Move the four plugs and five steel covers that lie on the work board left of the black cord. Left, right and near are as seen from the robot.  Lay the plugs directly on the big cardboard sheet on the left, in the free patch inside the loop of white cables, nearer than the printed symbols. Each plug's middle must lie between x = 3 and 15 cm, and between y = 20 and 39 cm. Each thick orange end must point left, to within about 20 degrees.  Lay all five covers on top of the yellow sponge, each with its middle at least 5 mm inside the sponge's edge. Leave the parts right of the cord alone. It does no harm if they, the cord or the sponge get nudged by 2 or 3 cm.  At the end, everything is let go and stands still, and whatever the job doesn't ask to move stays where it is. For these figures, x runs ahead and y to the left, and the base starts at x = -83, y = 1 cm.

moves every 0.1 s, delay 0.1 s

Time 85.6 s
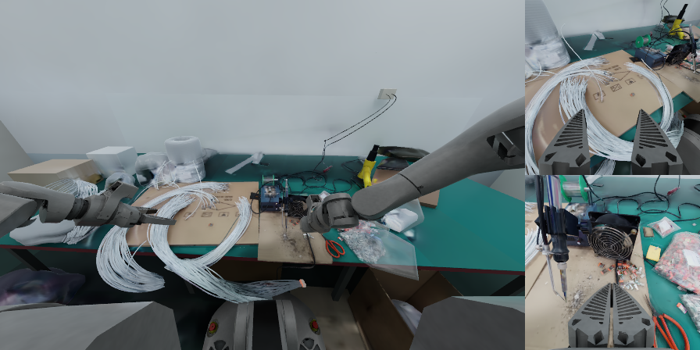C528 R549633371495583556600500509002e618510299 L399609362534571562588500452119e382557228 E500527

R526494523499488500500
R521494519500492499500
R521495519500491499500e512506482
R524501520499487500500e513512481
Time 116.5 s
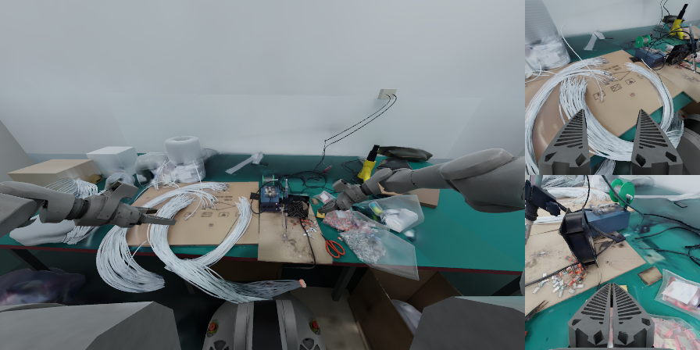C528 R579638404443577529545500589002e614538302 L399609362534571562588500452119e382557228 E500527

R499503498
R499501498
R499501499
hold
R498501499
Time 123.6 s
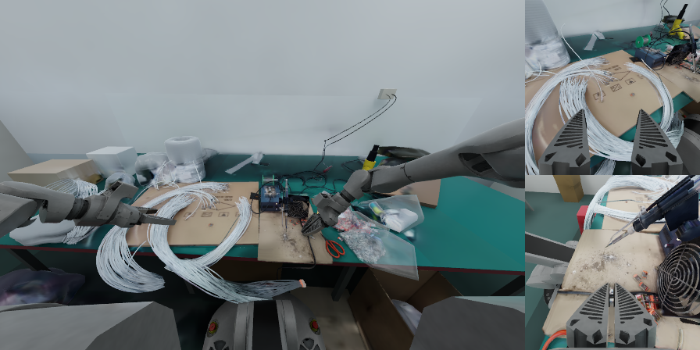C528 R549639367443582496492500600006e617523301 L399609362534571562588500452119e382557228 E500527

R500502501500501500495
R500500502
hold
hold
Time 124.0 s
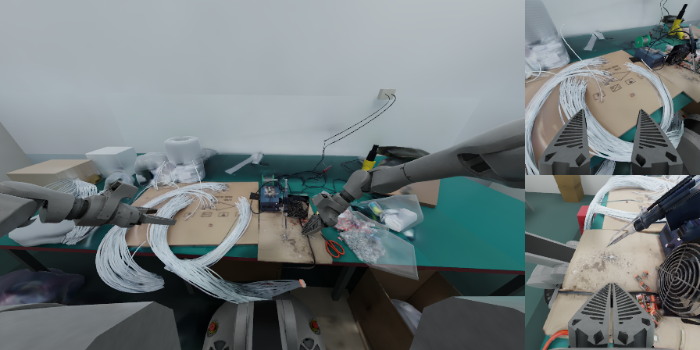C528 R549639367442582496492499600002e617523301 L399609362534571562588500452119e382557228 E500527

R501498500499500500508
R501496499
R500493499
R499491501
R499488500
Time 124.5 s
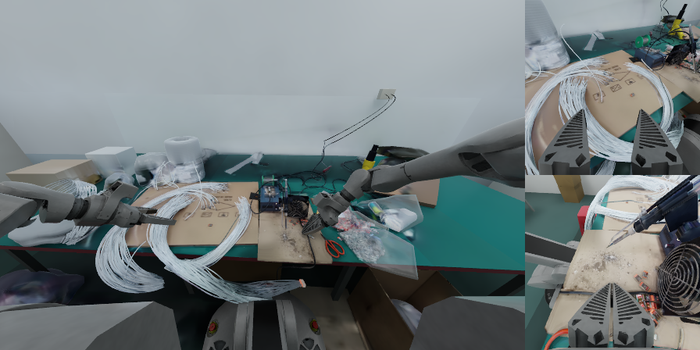C528 R549638367443582496492500600002e617522301 L399609362534571562588500452119e382557228 E500527

R500486500
R500490500
R500495500
R499498499
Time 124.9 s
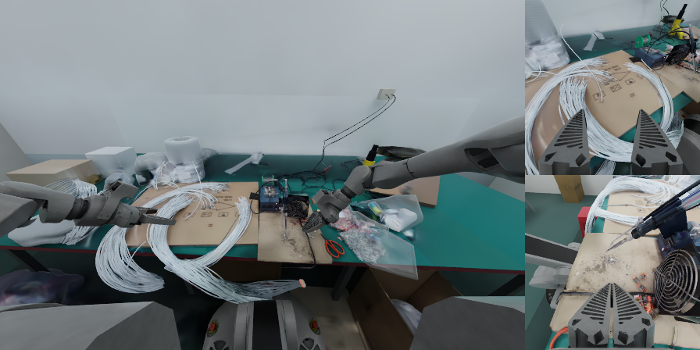C528 R549635367443582496492500600002e618521300 L399609362534571562588500452119e382557228 E500527

R499498500
R499498500
hold
hold
hold
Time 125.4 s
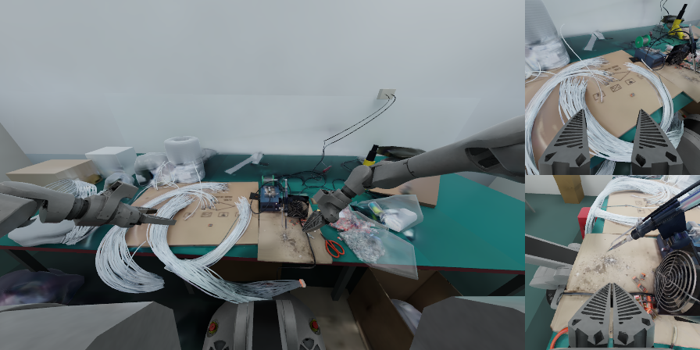C528 R549634367443582496493500600002e618520300 L399609362534571562588500452119e382557228 E500527

hold
R503494503500502500506
R506488506500503499500
R515486516501507499500
R522486524501510499500
R518492518500508499500
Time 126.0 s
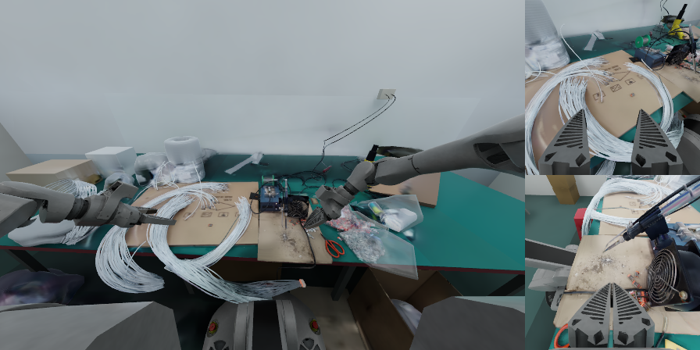C528 R553630372443582500501500600002e619519299 L399609362534571562588500452119e382557228 E500527

R519495520500508499500
R524497525500511499500
R519498520501509499500
R519501519500509500500
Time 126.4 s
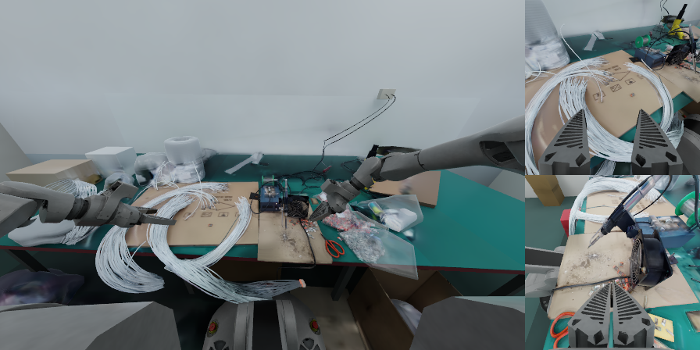C528 R561628379445583507513500599002e619519298 L399609362534571562588500452119e382557228 E500527

R523501525501511500500
R519503518500508499500
R518504519500508500500
R522505525501511501500
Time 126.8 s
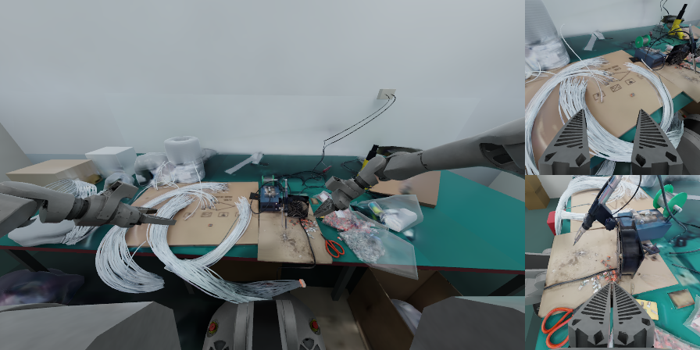C528 R568628388446583515525500597002e619520298 L399609362534571562588500452119e382557228 E500527

R519506517500508500500
R517509516500508500500
R516509519500508500500
R517511517500508500500
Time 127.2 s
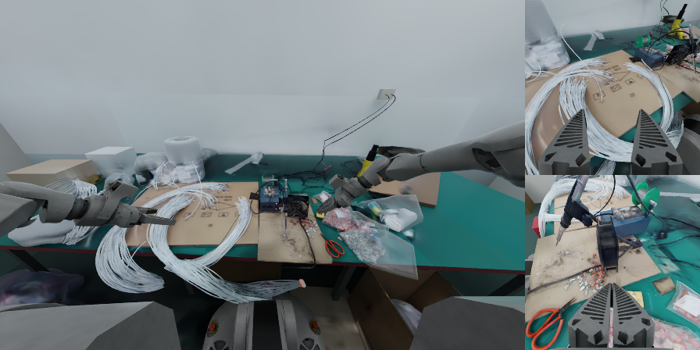C528 R575630396447582521537500593002e618524299 L399609362534571562588500452119e382557228 E500527

R511508511500505500500
R508511506500503500500
R506512507500503500500
R504512506
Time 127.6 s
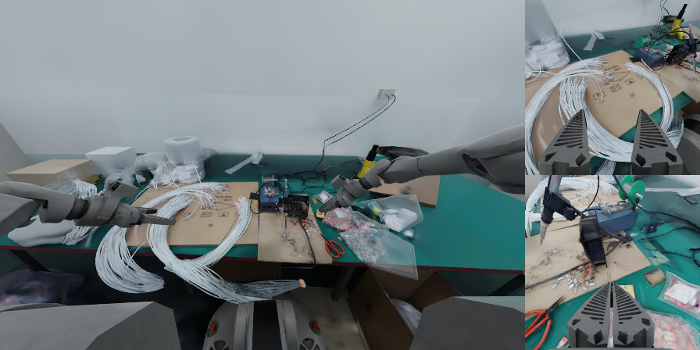C528 R579633399449582524542500591002e617527301 L399609362534571562588500452119e382557228 E500527

R503509505501502500500
R501508502
R500507502
R499507501
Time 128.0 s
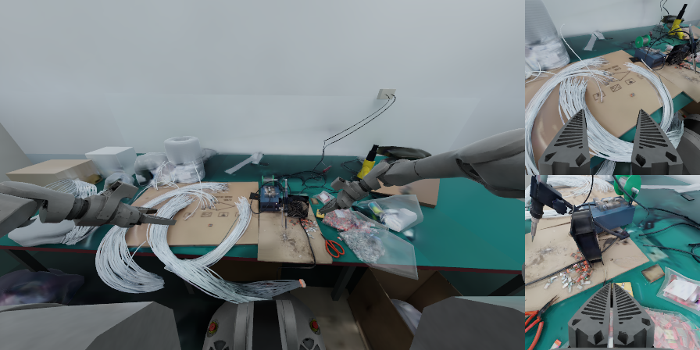C528 R579636400449582525544500590002e616529301 L399609362534571562588500452119e382557228 E500527

R500505502
R500504503
R500505503
R499504503
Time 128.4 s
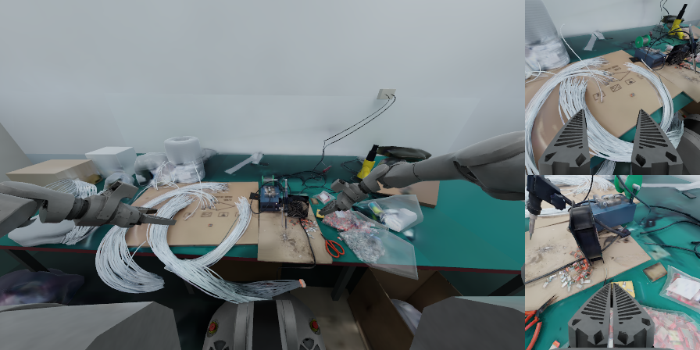C528 R580638400449582525544500590002e616530301 L399609362534571562588500452119e382557228 E500527

R499503502
R500501503
R500501503
R500501502
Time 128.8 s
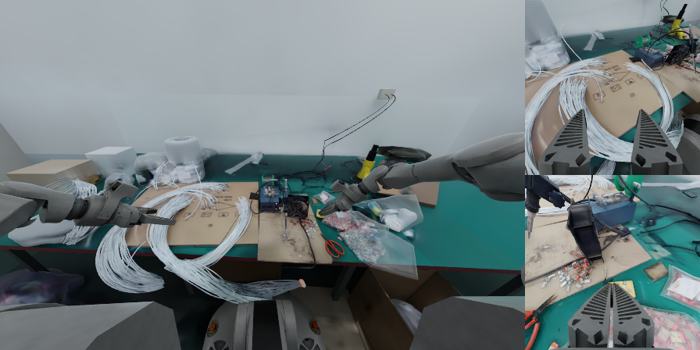C528 R580639400449582525544500590002e616531302 L399609362534571562588500452119e382557228 E500527

R499500502
hold
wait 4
R500500500500500500514
R500500500500500500509
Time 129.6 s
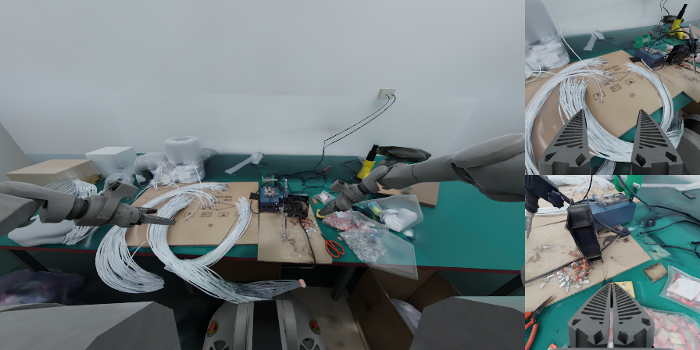C528 R579638400449582526544499590005e616531302 L399609362534571562588500452119e382557228 E500527

R500500500500500500505
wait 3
R500498500
R500495500
R500491500
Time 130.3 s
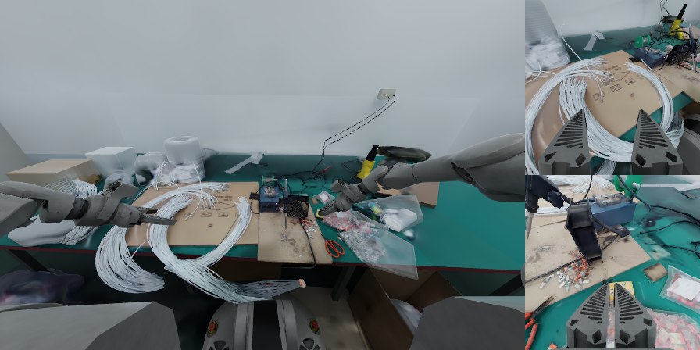C528 R579638401449582526544499590010e616530301 L399609362534571562588500452119e382557228 E500527

R501487500
R499484494
R495482489498502499500
R487483483498505498509
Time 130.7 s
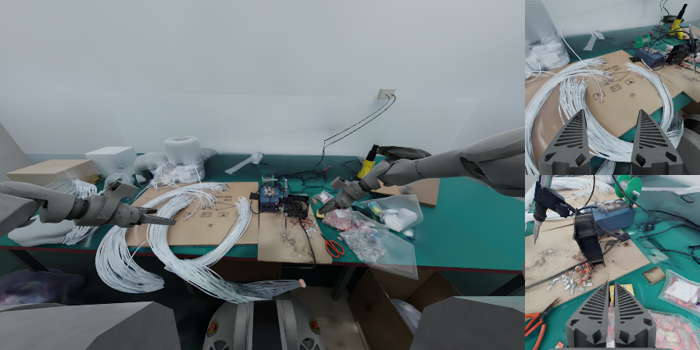C528 R577633399449582525545500589010e618525299 L399609362534571562588500452119e382557228 E500527

R481486477498506497509
R479486476498506497506
R476488479498507497500
R473492479497508497500
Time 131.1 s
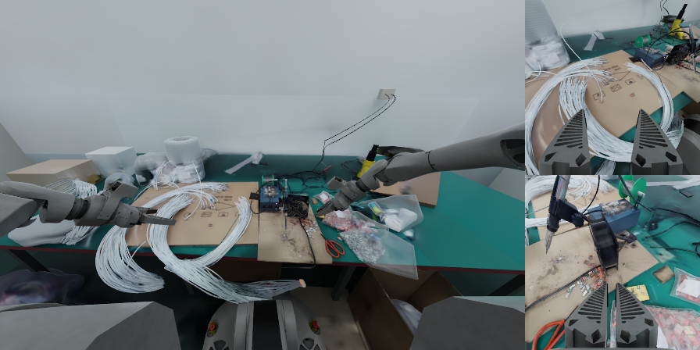C528 R569629390455585528554501584018e622516293 L399609362534571562588500452119e382557228 E500527

R473495478497507497500
R470499483497507497500
R467501488497508497500
R467502490497507497500
